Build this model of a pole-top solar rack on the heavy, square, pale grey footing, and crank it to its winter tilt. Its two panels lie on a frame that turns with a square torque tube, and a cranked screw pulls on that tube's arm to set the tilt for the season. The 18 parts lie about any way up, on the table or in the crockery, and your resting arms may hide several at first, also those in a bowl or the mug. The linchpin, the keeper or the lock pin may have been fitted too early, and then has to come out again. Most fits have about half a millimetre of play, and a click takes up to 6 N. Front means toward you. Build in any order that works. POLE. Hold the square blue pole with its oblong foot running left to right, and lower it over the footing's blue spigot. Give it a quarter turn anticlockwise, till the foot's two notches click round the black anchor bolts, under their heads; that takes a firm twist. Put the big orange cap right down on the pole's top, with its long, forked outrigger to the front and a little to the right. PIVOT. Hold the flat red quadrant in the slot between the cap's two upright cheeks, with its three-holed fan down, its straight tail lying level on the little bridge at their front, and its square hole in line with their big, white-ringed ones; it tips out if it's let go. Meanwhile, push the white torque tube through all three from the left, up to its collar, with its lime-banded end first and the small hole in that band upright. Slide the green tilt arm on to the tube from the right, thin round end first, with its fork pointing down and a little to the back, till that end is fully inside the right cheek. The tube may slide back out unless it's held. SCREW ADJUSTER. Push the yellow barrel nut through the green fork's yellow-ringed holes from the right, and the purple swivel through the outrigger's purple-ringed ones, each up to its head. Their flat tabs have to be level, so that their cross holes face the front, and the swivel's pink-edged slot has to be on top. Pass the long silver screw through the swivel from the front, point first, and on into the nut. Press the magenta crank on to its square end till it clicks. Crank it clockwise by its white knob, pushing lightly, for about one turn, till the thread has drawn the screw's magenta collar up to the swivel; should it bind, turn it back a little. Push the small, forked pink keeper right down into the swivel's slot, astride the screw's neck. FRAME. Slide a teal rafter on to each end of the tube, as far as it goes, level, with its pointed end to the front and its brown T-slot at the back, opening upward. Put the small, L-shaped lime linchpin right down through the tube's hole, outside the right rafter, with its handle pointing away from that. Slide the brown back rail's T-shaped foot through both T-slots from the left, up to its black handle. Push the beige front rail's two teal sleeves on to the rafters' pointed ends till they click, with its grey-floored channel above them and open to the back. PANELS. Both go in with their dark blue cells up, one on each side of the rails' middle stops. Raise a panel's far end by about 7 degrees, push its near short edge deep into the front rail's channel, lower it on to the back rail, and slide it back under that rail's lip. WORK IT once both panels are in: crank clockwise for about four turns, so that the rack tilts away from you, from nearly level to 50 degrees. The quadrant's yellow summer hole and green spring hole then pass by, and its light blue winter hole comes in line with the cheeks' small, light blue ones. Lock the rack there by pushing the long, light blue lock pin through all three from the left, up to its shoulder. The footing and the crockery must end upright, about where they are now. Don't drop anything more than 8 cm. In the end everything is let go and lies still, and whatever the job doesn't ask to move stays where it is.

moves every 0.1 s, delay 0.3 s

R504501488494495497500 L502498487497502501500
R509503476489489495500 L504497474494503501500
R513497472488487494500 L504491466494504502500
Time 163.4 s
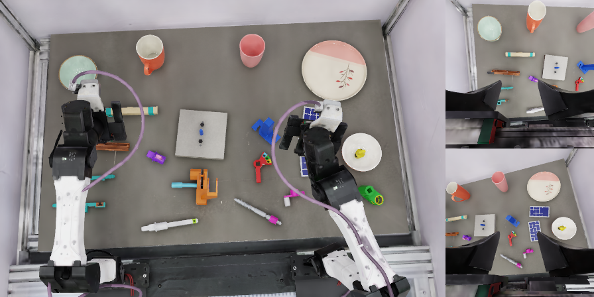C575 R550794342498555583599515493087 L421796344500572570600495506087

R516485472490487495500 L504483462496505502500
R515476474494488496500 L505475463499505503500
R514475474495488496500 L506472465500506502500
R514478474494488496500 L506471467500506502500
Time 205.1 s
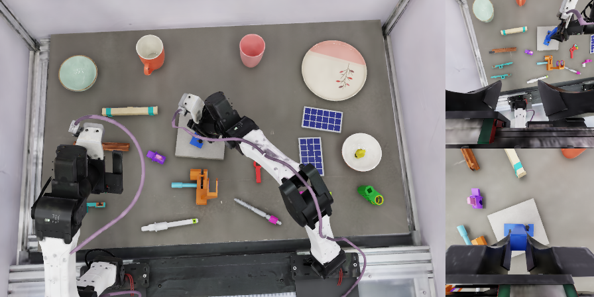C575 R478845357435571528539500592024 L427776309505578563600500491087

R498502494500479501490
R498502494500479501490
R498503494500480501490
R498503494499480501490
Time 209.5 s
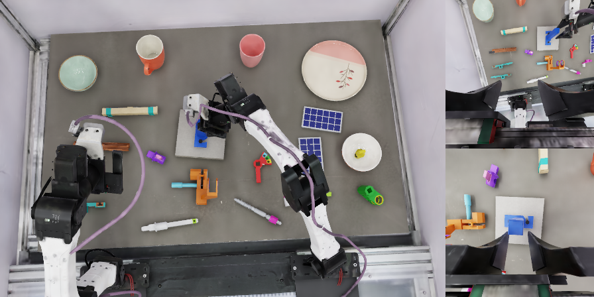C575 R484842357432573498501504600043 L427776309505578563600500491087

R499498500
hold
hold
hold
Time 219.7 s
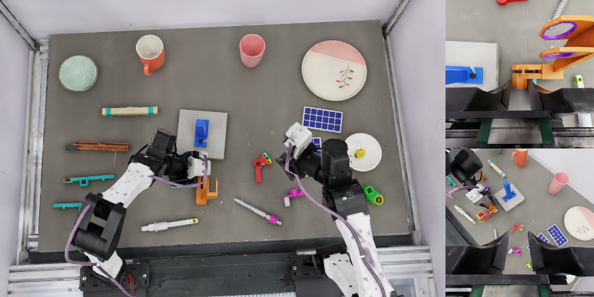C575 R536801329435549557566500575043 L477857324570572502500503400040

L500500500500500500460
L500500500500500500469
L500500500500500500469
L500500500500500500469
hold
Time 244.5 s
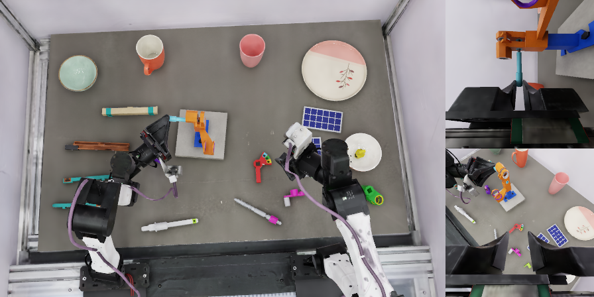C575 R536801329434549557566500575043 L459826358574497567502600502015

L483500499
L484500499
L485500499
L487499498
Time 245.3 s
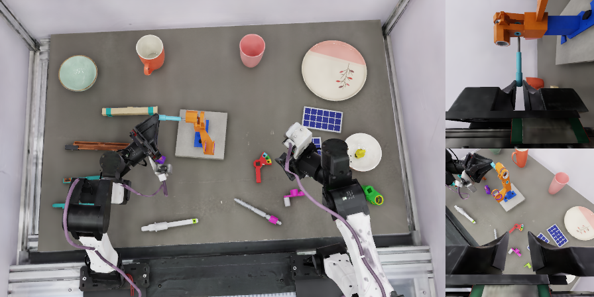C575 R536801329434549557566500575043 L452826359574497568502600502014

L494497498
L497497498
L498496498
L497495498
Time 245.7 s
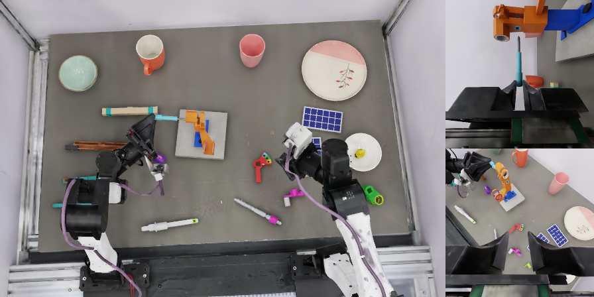C575 R536801329434549557566500575043 L449827359574498568502600501014

L497495498
L497495498
L498496499
L499497499
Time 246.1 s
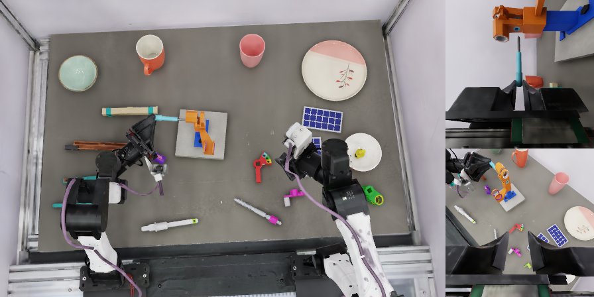C575 R536801329434549557566500575043 L449827359574498567502600501014

L500498499
hold
hold
hold
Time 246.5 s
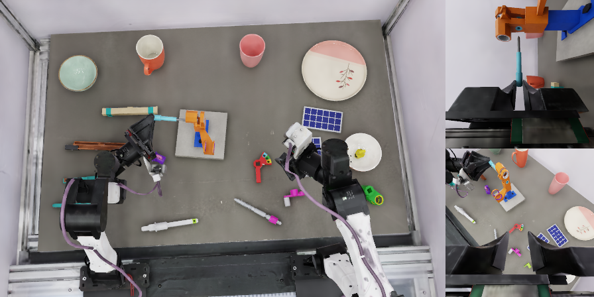C575 R536801329434549557566500575043 L449826358575496566502600503015

L491504490492501498490
L483508479484502496490
L483512475477501495490
L491513475474500494490
L504518479473501494490
L508527480471501494490
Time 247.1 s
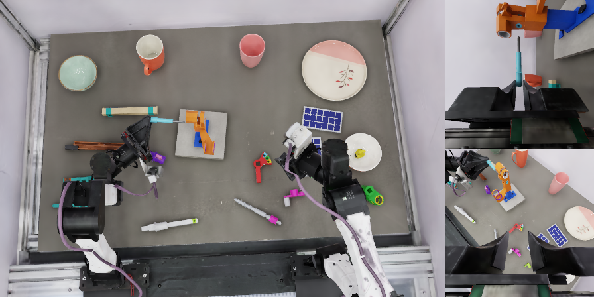C575 R536801329434549557566500575043 L443826355574500567505600495015

L509532480469500495490
L510532480469500495490
L509530479470499495490
L510530479470499496490
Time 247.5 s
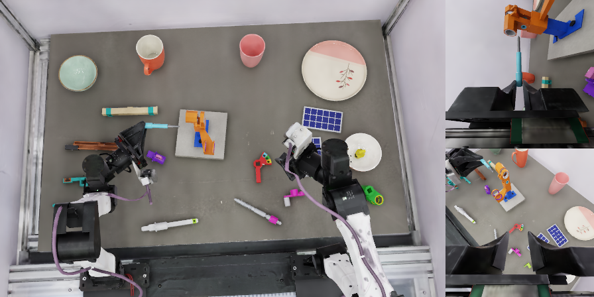C575 R536801329434549557566500575043 L443826351574508567510597478015

L510531478470498496490
L510529477470498497490
L510526477472498497490
L509524477472498498490
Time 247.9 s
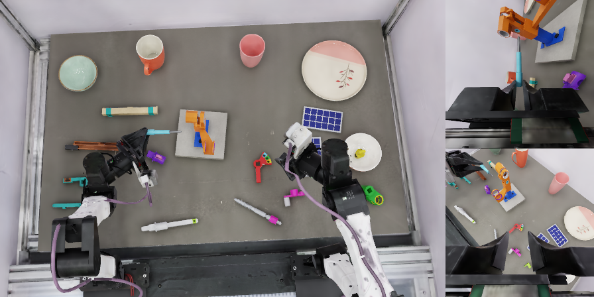C575 R536801329434549557566500575043 L444829347574517565515590460015

L509521477473498498490
L509518476474498498490
L509516475474497499490
L509516474474497499490
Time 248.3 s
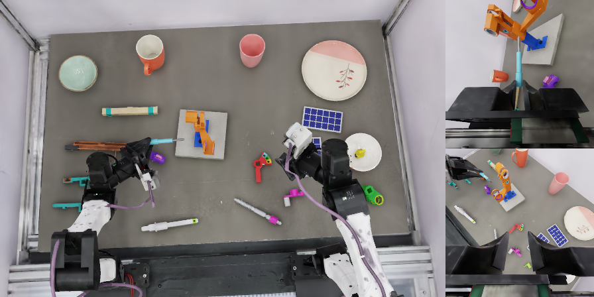C575 R536801329434549557566500575043 L447835341573530561519576439015

L508515472474497500490
L507514471474497500490
L507514469474497500490
L507513468474497500490
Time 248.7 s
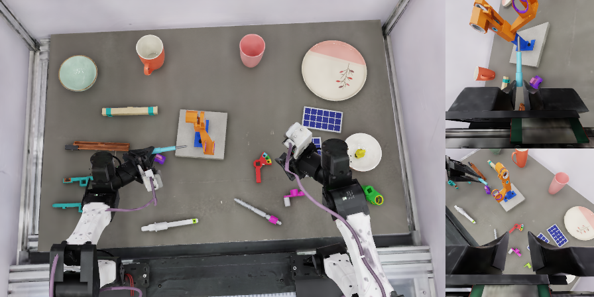C575 R536801329434549557566500575043 L449838335573540556523562425015

L506512466475497501490
L506511465475497502490
L505509464475497502490
L505508464475497502490
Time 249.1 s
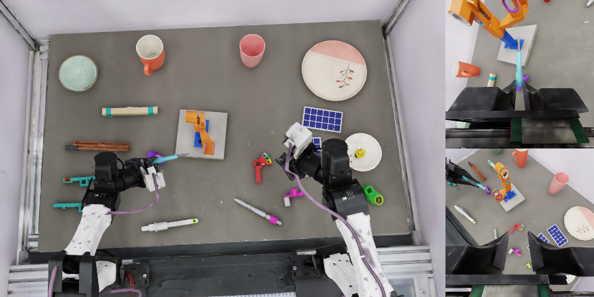C575 R536801329434549557566500575043 L450841328571551549527545415015

L504508463475497503490
L504508463475497503490
L505505467477497503490
L505504471479496503490
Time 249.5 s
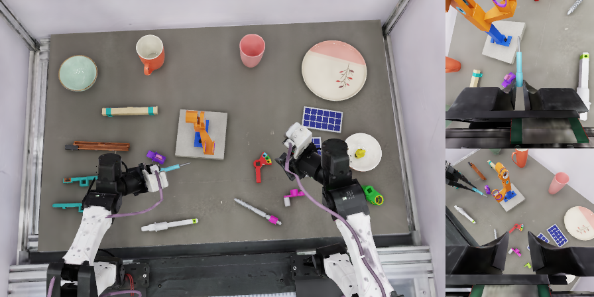C575 R536801329434549557566500575043 L452842320569560540530527408015

L509507486484497503490
L513511500488498502490
L512520507493500501490
L509526509496501501490
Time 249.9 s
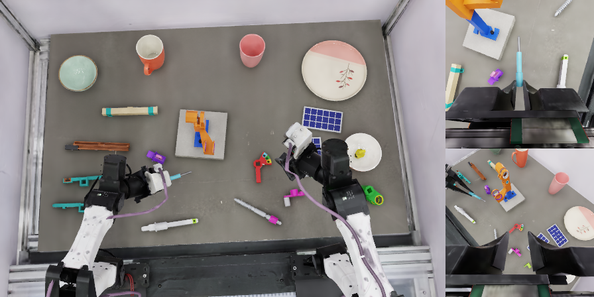C575 R536801329434549557566500575043 L453843314567566533533513406015

L507524508501502500490
L506517505502502500490
L505518496499502501490
L504517491497502501490
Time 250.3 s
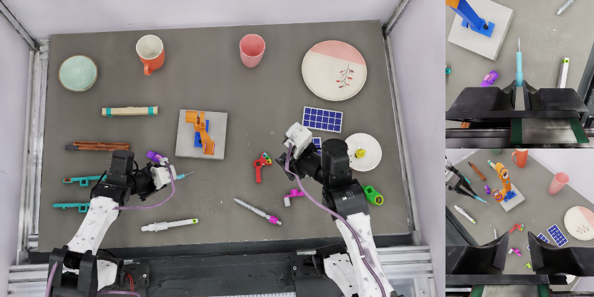C575 R536801329434549557566500575043 L455849317566569529535506406015

L503518487495503501490
L501519484494503502490
L501519484494503502490
L501518484494503502490
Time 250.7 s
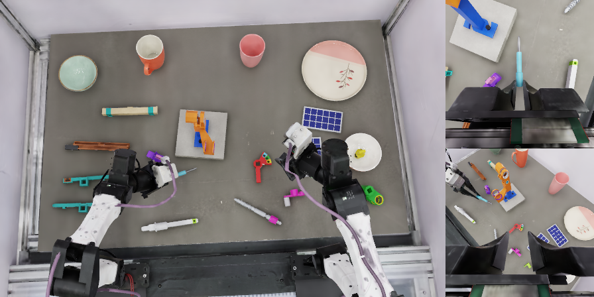C575 R536801329434549557566500575043 L456851318566568530535508406015

L501518484494503502490
L501516485494503502490
L502514486495503501490
L502512487496503501490
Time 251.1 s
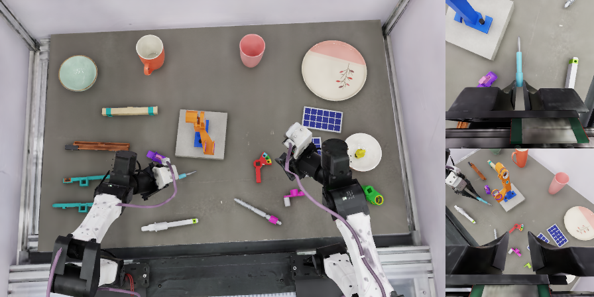C575 R536801329434549557566500575043 L455854316566570528535505406015

L502511488496503501490
L502510488497503501490
L502509488497503501490
L502509488497503501490
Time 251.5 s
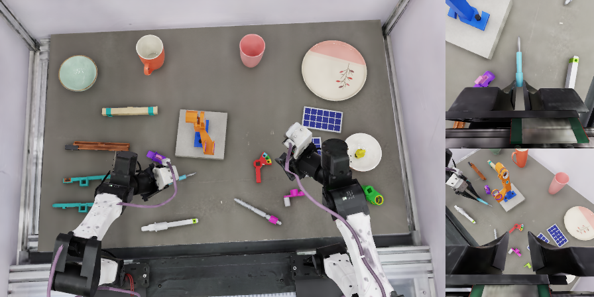C575 R536801329434549557566500575043 L455855316566570527535504406015

L502508489497502501490
L502505493498502501490
L501503496
L500501498
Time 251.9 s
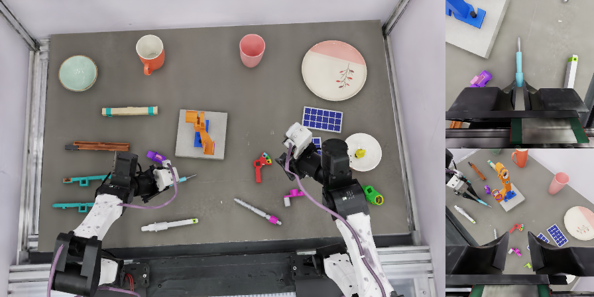C575 R536801329434549557566500575043 L456857314566571526534503406015

hold
hold
hold
L499500499
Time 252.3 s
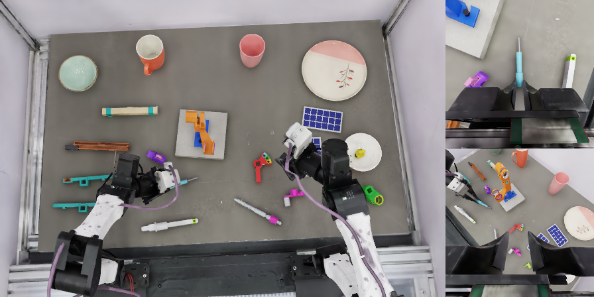C575 R536801329434549557566500575043 L456857313566571524532502405015

L500500500
L500500500500499500520
L500499500500499500520
L500499501500499500519
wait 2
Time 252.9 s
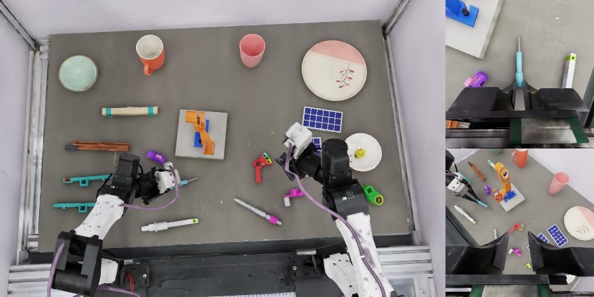C575 R536801329434549557566500575043 L456858313566571524532502405032

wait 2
L496496497499500500500
L492494495
L492493495
L491490496
L489488497
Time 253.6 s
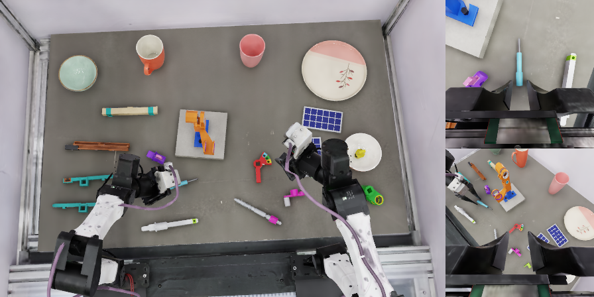C575 R536801329434549557566500575043 L456858312565572523533500405034

L488486499
L489483502502500498500
L494484504503501498500
L498485506503502497500
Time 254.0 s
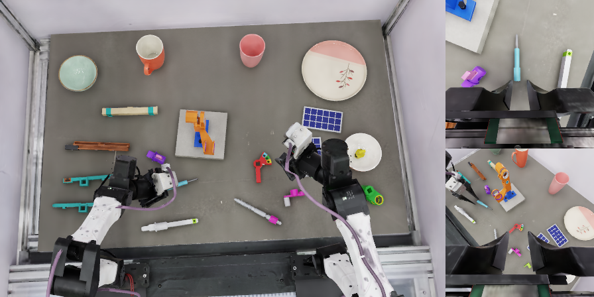C575 R536801329434549557566500575043 L453856310564573523534500406034

L502486507504502497500
L502487508504502497500
L502488508504502497500
L502488508503502497500
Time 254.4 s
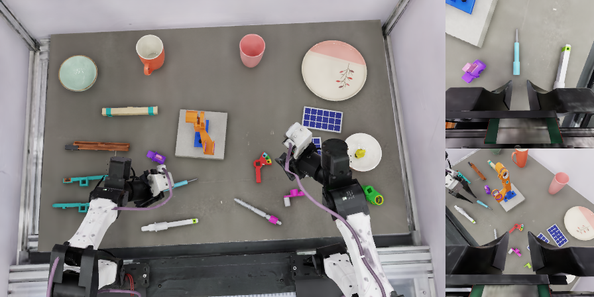C575 R536801329434549557566500575043 L451855309563574523534500406034

L502489508503501497500
L502492505502501497500
L501497501
hold
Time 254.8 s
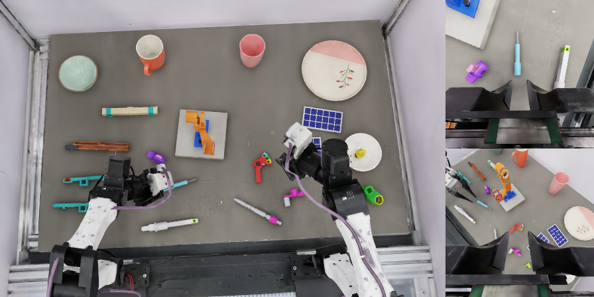C575 R536801329434549557566500575043 L451853311565573524533501406034

hold
hold
hold
R487506495502494499500 L497496497498499500500
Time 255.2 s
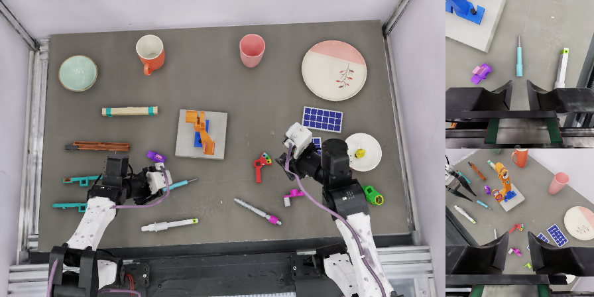C575 R536801329434549557566500575043 L451852311566571524532502405034

R474513490503489497500 L494492493497498499500
R468517488503486497500 L492489492496498499500
R465521485503485496500 L492483494498496498500
R468522488504486496500 L492480497499494497500
R468523488504486495500 L492479499499493496500
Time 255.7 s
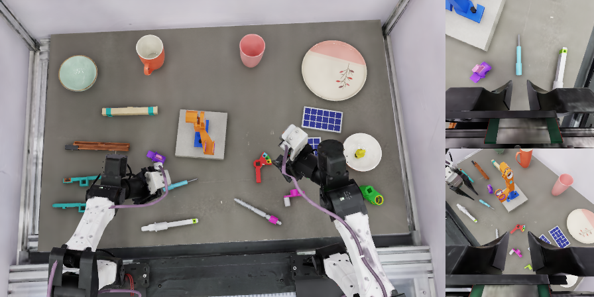C575 R531803327431550553561499579043 L450851311566571524534500406034

R467525487503486495500 L491478501499492496500
R466525486503486496500 L492478503499491495500
R465525485503486496500 L492478502499490495500
R465525485503486496500 L493478502499490495500
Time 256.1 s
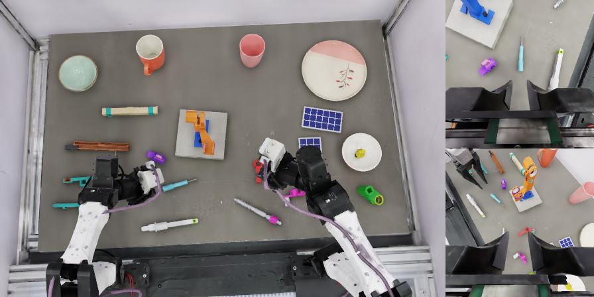C575 R519810319424552539545498589043 L447844311566569530539501408034

R465524485503485496500 L493477503499490495500
R465524485504485497500 L493477504499490495500
R477518491504490498500 L495485502498493496500
R477518489503489498496 L495485502498493496500
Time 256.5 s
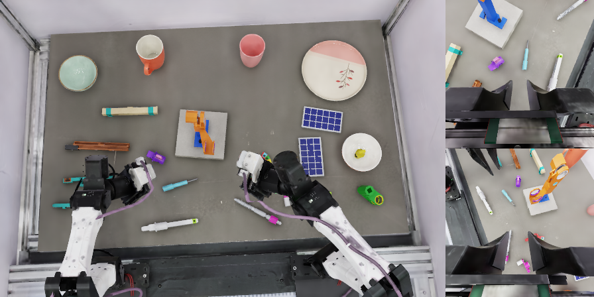C575 R509816313421555527531497595043 L444837312566566536546502411034

R475519488503488497500 L494484502498492495500
R467523483503485497500 L492480504499491495500
R464527479502483496500 L492476505500490495500
R464524480503483497500 L492475505500490495500
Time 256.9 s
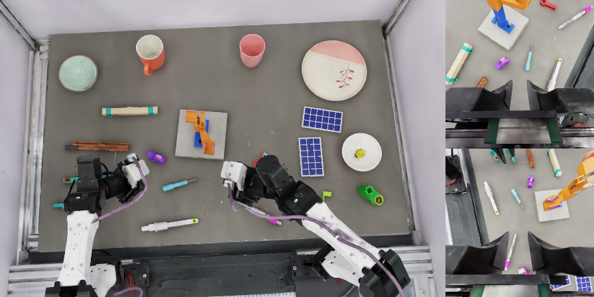C575 R501823308420558516517496598040 L442831314565563542553501415034

R465521482503484498500 L493477504500490495500
R462517484503485500500 L492477504499490494500
R458513486503486501500 L492478504499490494500
R456508488504487503500 L491477505499490494500
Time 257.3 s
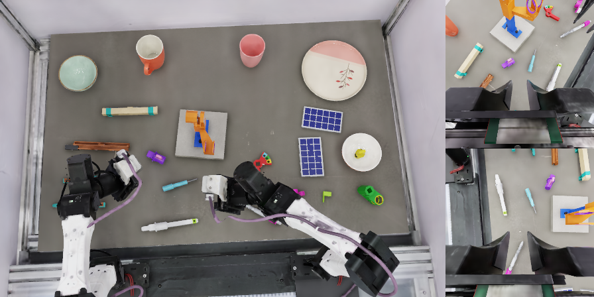C575 R491834299423564501500499600040 L439823315563559550561502421034

R455508488504490504500 L491477505500491495500
R455510487503494505500 L491476504500491495500
R459509489503497505500 L492478503500492495500
R463509492503499504500 L492479503499493496500
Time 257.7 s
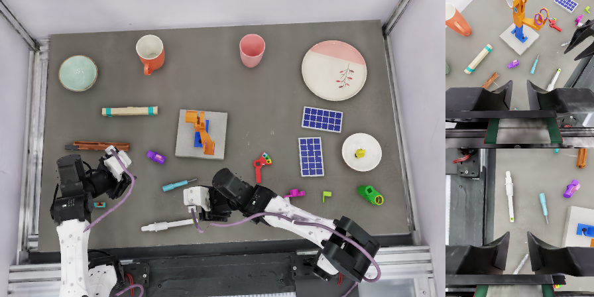C575 R481842294426567491487500599040 L436816317561555557568501426034

R468506495502501504500 L493480502499495496500
R472503498502501504500 L494482502498496497500
R478500500502502504500 L496489502498497497500
R483499501502501503500 L496493503497497498500
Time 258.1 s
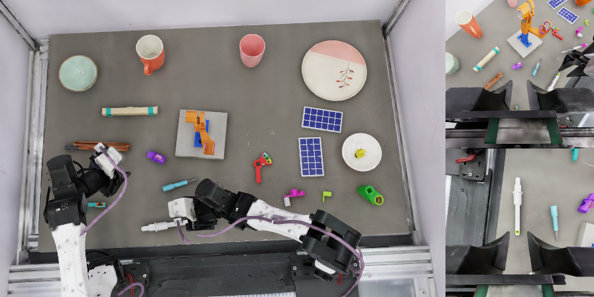C575 R473848288427567486481499598040 L433809318558552562572501431034

R486498501501501502500 L496496504497497498500
R487498501 L495494506498497499500
R488499500 L494494507
R489500499 L495495506
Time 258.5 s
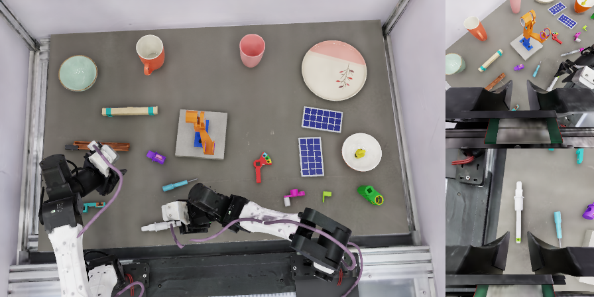C575 R469851287427567486481499598040 L431804318558551564573501432034

R489500499501500501500 L494496506499498499500
R489501500 L495496506
R490500500 L496498505
R491498501 L497499505
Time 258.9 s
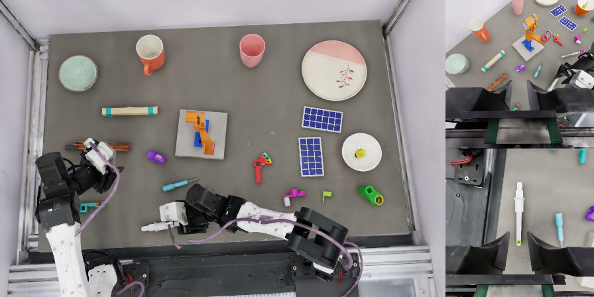C575 R468852286427567486481500598040 L430801319557551565574502433034

R492495501 L498502504
R491494502 L499503504
R492494502 L498503504
R492494502 L498503504
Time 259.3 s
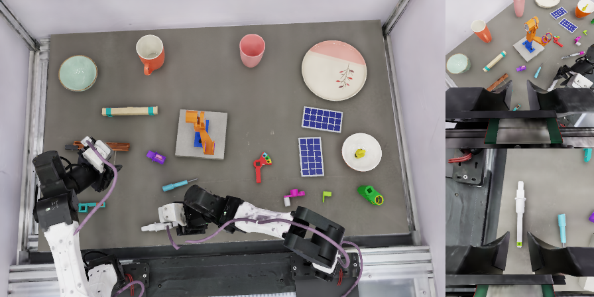C575 R468854286428568485480500598040 L429800320557550565575501434034

R492495502 L499502504
R495497501 L499500503
R497499501 L499499502
L499499501
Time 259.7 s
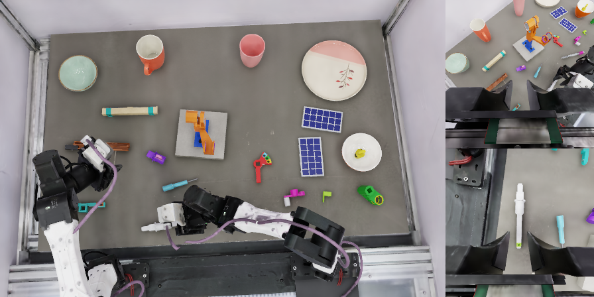C575 R466852286427567486480499598040 L429801320557551564575500434034

hold
hold
hold
hold
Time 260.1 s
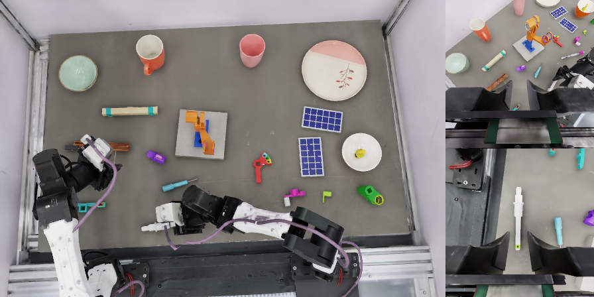C575 R465852286426566487481498598040 L429801320557551565575500434034

R496502499
R491504499
R488506498
R488508497
R492505498
R493504499
R493503500
R492503500
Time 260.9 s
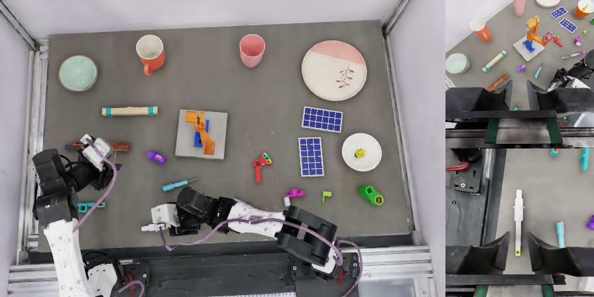C575 R462855285427567486480499598040 L429801321557551565575501434034

R493505499
R493506499
R494507499
R495504500
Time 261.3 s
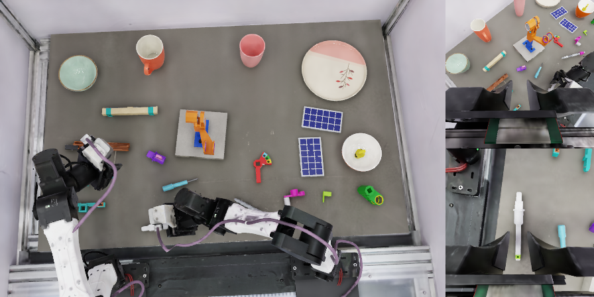C575 R460856285427567486481499598040 L429801321557550565575501434034

R497502500
R498499500
R498498500
hold
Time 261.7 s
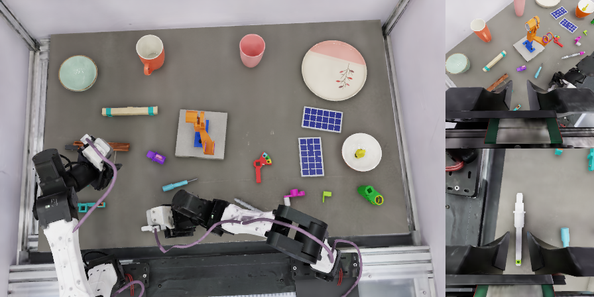C575 R459858285427567486481499598040 L429801321557550565575501434034

hold
hold
R500499501500500500460
R500499500500500500460
R500500500500500500474
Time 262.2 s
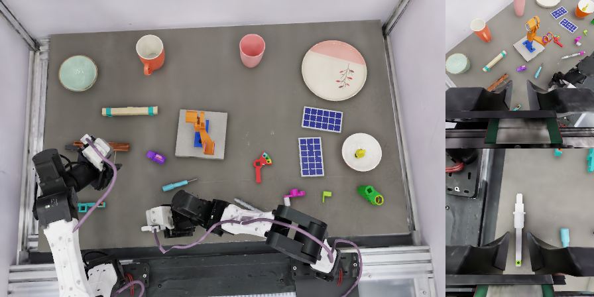C575 R459858285427567487481499598040 L429801321557551565575501434034

R500500500500500500488
R500500500500500500488
R500500500500500500488
hold
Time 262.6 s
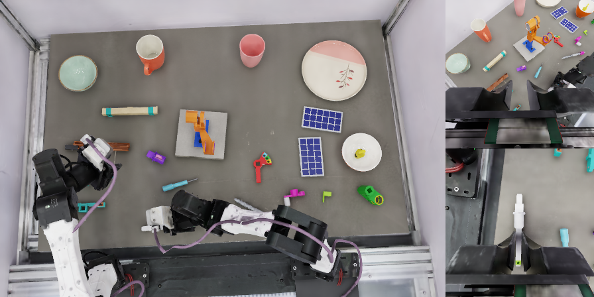C575 R458858285427567487481498598012 L429801321557551565575501434034

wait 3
R504493498498500498490 L504498498504506505500
R509485496497500495490 L508495497507511510500
R510474498495501496490 L511491496510515513500
R511464499494502498490 L513488496511516514500
R512455503492503501490 L515483496512517514500
R512451505490503503490 L515481496513517513500
R513452508488504503490 L515481495513517513500
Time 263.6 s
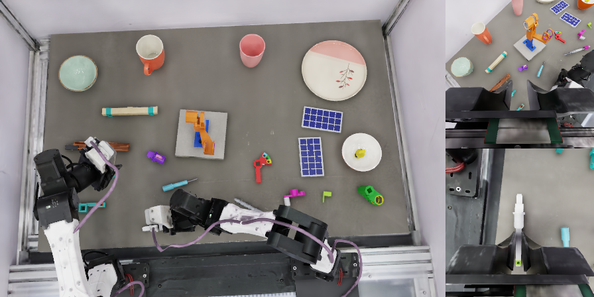C575 R460856284429569486482502598012 L430800320558552563569511428034

R516456510486505503490 L515483494513517512500
R519460509485505502490 L516483493512517512500
R520460507485505502490 L516483493512517512500
R519458506485504502490 L516482493513517512500
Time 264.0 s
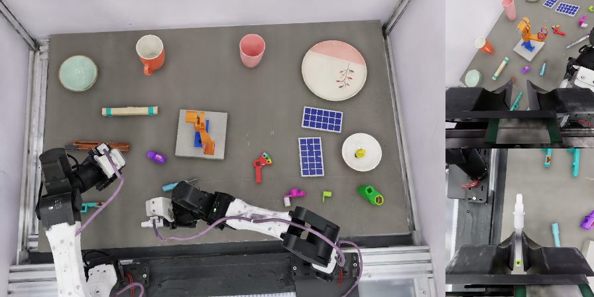C575 R461843287426566484487508599012 L434796320561551561556527421034

R518457506486504503490 L516482492513516512500
R518456505486504503490 L516483491513516512500
R519458505486504503490 L516482491513517511500
R520458504485504503490 L515482491513517511500
